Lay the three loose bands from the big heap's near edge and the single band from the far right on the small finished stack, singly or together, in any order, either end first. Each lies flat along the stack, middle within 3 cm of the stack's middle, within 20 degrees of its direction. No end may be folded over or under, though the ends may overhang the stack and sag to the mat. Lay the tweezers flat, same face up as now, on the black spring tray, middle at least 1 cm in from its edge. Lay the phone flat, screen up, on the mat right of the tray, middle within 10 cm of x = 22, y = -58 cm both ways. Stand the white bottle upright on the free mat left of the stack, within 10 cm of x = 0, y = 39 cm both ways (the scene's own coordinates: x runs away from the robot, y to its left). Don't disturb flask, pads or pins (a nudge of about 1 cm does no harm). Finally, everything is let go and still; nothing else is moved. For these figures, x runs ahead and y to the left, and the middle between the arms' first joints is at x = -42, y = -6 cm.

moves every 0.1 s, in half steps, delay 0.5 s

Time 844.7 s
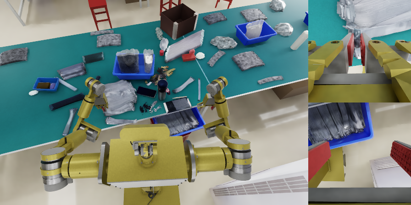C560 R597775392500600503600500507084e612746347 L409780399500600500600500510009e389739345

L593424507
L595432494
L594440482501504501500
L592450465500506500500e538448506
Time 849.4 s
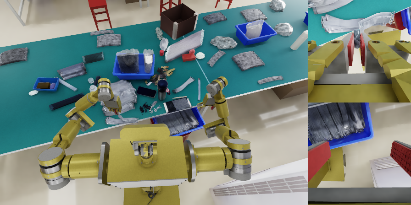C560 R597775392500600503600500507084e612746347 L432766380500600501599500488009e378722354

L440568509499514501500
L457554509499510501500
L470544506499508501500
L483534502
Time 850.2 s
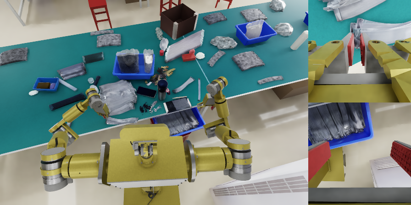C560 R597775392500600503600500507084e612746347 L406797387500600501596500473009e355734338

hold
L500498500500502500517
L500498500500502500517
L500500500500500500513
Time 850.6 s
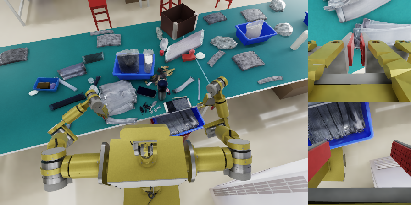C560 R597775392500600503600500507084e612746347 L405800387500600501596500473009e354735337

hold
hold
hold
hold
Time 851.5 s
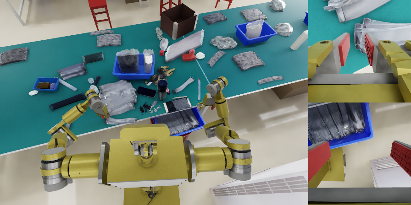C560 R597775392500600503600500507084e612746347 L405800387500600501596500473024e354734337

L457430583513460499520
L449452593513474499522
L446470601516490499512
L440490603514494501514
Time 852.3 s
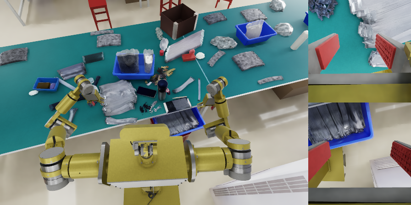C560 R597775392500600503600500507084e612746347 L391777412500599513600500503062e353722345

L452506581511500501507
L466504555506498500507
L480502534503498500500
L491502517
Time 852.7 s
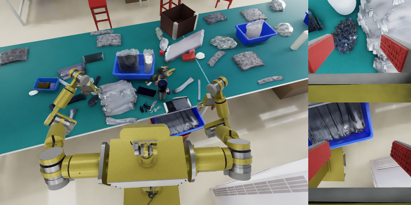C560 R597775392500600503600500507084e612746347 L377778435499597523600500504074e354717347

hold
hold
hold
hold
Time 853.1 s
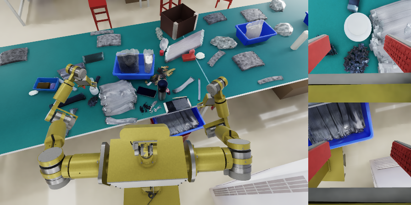C560 R597775392500600503600500507084e612746347 L370779449498596529600500504080e357712350

L500516506
L501532510
L502544511
L504552516
L504554516
L502556514
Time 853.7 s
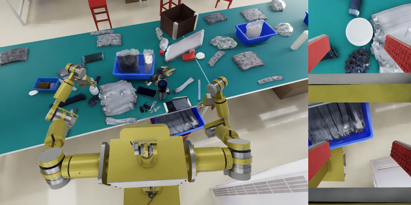C560 R597775392500600503600500507084e612746347 L369780450498595530600500505080e358712351

L501544510
L501534507
L503516506
hold
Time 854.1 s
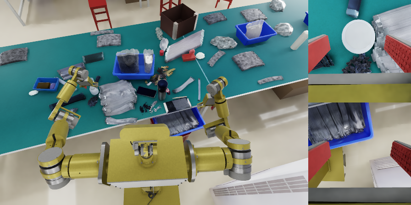C560 R597775392500600503600500507084e612746347 L370790454499595530600500505080e362714352

hold
hold
hold
L500500500500500500478
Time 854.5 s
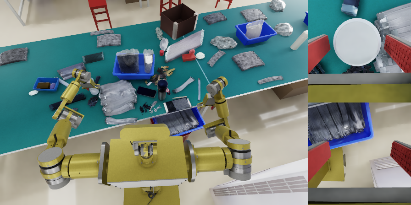C560 R597775392500600503600500507084e612746347 L370798455499596529600500505080e365714354

L500500500500500500478
L500500500500500500483
L500500500500500500494
L500500500500500500494
L500500500500500500494
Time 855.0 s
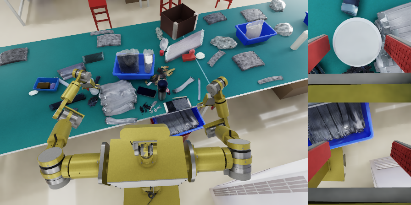C560 R597775392500600503600500507084e612746347 L370798455499596529600500505076e366714354

L500500500500500500504
hold
hold
hold
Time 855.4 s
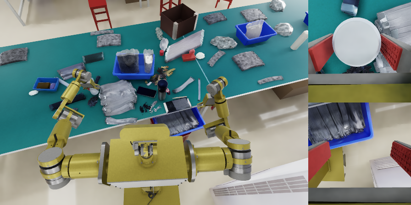C560 R597775392500600503600500507084e612746347 L370798455499596529600500505064e365714354

L500478497
L499456496
L502430482
L499410463
L498442423
L502476390
L499502374
L504504374e447568421
L504504374e457562420
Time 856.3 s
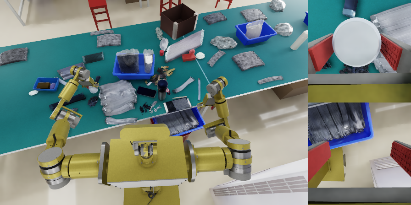C560 R597775392500600503600500507084e612746347 L371783451499596529600500504064e359715350

L504504374
L503516376
L504522380
L504558415
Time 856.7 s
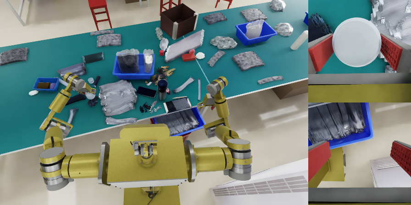C560 R597775392500600503600500507084e612746347 L372780426499596530600500504064e345725336

L499592455e552596436
L500578476e563592450
L511558485e523538463
L500526494
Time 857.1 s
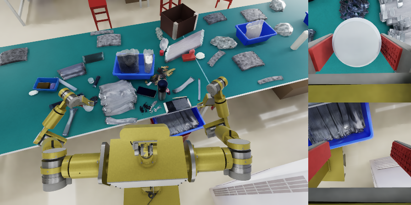C560 R597775392500600503600500507084e612746347 L373782399500595530600499504064e340737320

L500506497
hold
hold
L500500500500500500518
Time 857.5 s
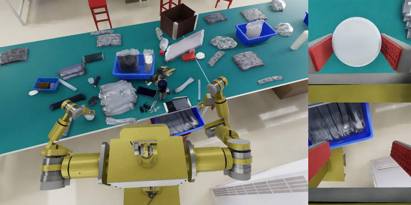C560 R597775392500600503600500507084e612746347 L372797393499596530600500505064e344749309

L500498500500500500518
L500498500500500500516
L500500500500500500506
hold
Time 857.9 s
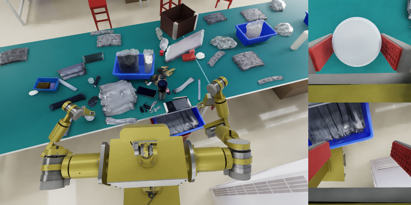C560 R597775392500600503600500507084e612746347 L372798393499596529600500505064e344750308

hold
L499482499497500500500
L500464497492500500500
L503438497487500498500
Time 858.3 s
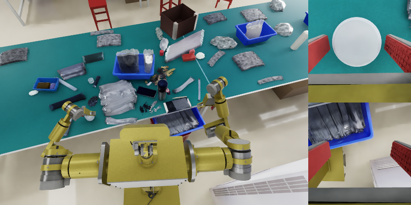C560 R597775392500600503600500507084e612746347 L372798393499596529600500505081e344749309

L503418494483500499500
L515402489483500499500
L526398481486500499500e537458585
L536402478486500499500e546460580
L545406472487500498500
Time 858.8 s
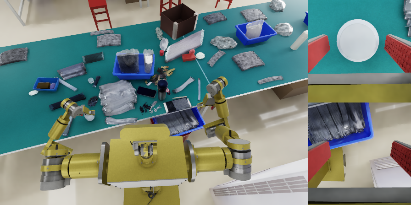C560 R597775392500600503600500507084e612746347 L372791391499597523600500504081e345745316

L539418475490500498500
L534430477492502500500
L525448486494502500500e494450529
L517468492496500498500e474454513
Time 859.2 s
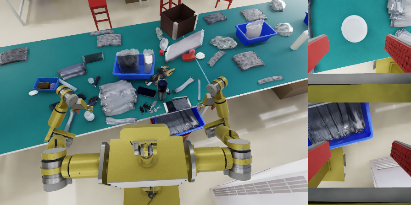C560 R597775392500600503600500507084e612746347 L376770386499600509600500505081e351736332

L502484496
L500496500
hold
hold
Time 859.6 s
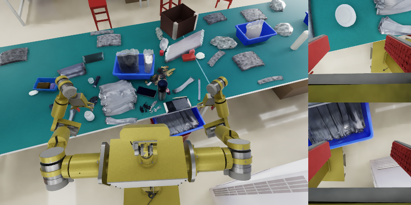C560 R597775392500600503600500507084e612746347 L385756381501600502600499504081e357728343

R488504516499518501495
R473508533500536503495
R460512548498550504490
R451516559497562506494
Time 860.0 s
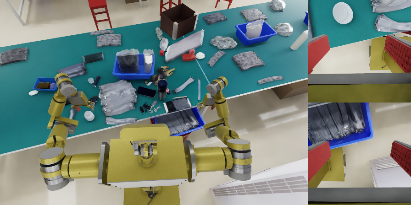C560 R597775392500600503600500507084e610745348 L385754380500600501600500504081e355724344

R449516563498564507491
R446516563498564507495e455478519
R448516561497566506490e457476521
R449514563498564504494
R449514563500564506491
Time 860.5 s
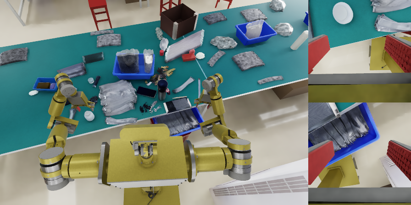C560 R589778402498600502595502469074e603743351 L385754380500600501600500504081e355724344

R448516561498564507495
R448520559497564506491
R451520556497564506494e479464519
R445530556498540504492e495460524
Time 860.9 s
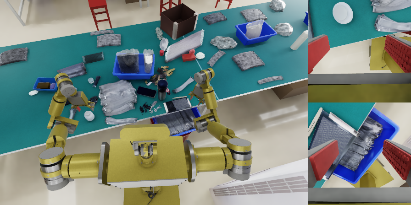C560 R578781417495600503567505426062e592738355 L385754380500600501600500504081e355724344

R446538560500516500500
R460534542499508499495
R472526526
R485512513e507484510
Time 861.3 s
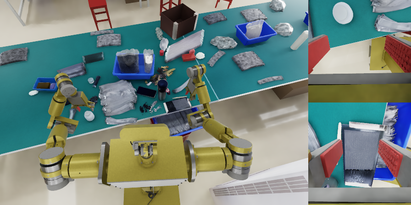C560 R567786430493600505521506402051e583731359 L385754380500600501600500504081e355724344

Re511498503
hold
hold
hold
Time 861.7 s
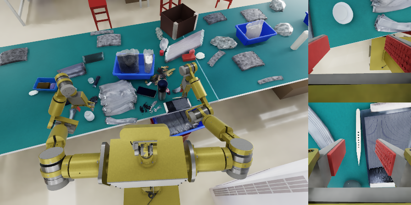C560 R558793440493600505514506401045e581723363 L385754380500600501600500504081e355724344

R483506499501500501493
R463514498501500501493
R445522496500500500484
R432528494500500500490e477482505
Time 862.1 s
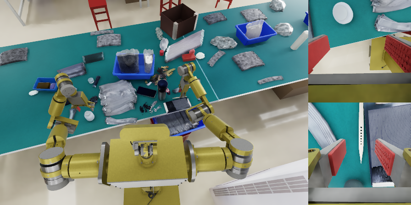C560 R557793440493600505514506401045e580721364 L385754380500600501600500504081e355724344

R445522496500500500488e488482508
R465516497
R483508499
R494502500
hold
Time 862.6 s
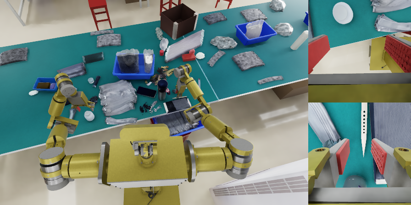C560 R546798440492600506513507401025e577721364 L385754380500600501600500504081e355724344

hold
hold
R501510499
R502520496
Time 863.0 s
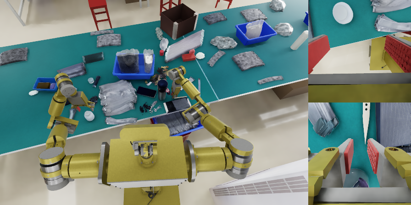C560 R541800439493600506514507401022e575719364 L385754380500600501600500504081e355724344

R500518497
R500512497e512492508
R500508500e517488509
R503508500e507488507
R503504500
Re497492503
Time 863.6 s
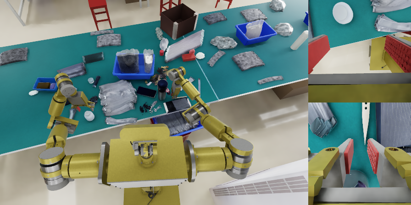C560 R541802439492599506514507401022e576720364 L385754380500600501600500504081e355724344

Re494492503
Re494492503
Re497490503
Re498490504
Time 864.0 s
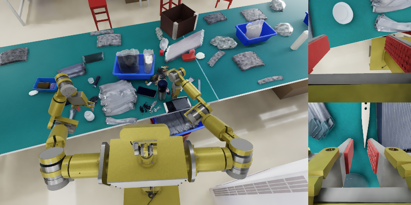C560 R541804439493600506514507401022e578720365 L385754380500600501600500504081e355724344

R500502500e501490504
hold
Re497490503
Re497490503
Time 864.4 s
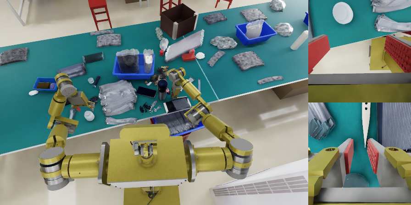C560 R541804439493600506514507401022e578720365 L385754380500600501600500504081e355724344

Re497490503
R500504500e501490504
R500504500e503488506
Re498490504
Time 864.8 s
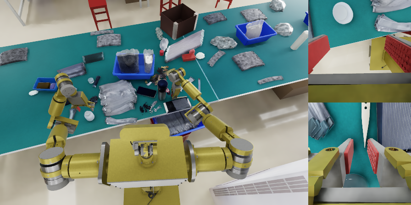C560 R541804439493600506514507401022e579720365 L385754380500600501600500504081e355724344

Re497492503
Re497492503
Re496492501
Re497490503
R507498505497500500500e500484506
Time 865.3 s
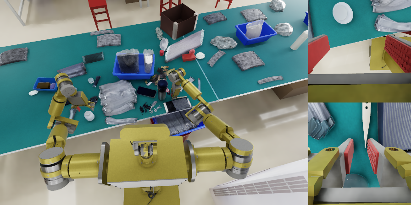C560 R541804439493600506514507401022e580719365 L385754380500600501600500504081e355724344

R517496509e501476510
R524494511500504500500
R533498513500506500500
R539502510500506500500
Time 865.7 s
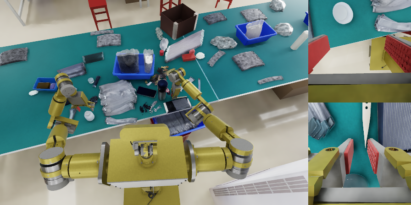C560 R541804439493600507514508401022e580719366 L385754380500600501600500504081e355724344

R541500509500508500500
R534500507
R527502505
R517502504e522496504
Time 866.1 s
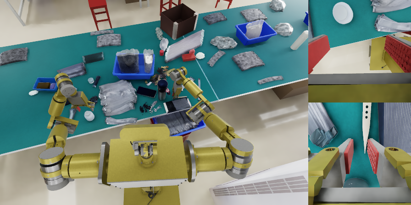C560 R545804441492600505511506401022e582717367 L385754380500600501600500504081e355724344

R510500502e520496504
R506500500
hold
hold
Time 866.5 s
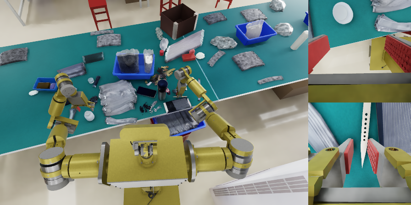C560 R554804443493600506507506400022e586717367 L385754380500600501600500504081e355724344

hold
R500500500500500500495
R500500500500502500495
R501500501500500500492
